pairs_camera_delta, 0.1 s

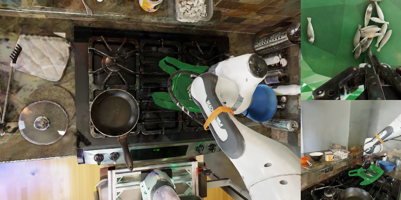R 216 -92 758, -21 -1 98, -96 -18 -20, 6. Camera 770, 21 1 -98

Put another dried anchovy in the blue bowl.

position x=+3 y=-1 z=-11 rotation rx=+0.0 ry=+0.0 rz=-0.2 grip=-6
